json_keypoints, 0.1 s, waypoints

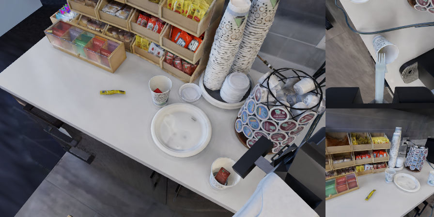R 349 -235 270, 19 -35 -92, 91 -30 30, 11. Camera 150 -8 769, 46 28 -85, 51 -86 0
{"arm": {"points": [326.4, -193.0, 379.9, 335.2, -230.2, 265.1, 363.1, -239.2, 274.3]}}

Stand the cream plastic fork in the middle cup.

{"arm": {"points": [329.5, -205.2, 398.3, 352.3, -251.1, 289.1, 373.5, -256.9, 298.6]}}
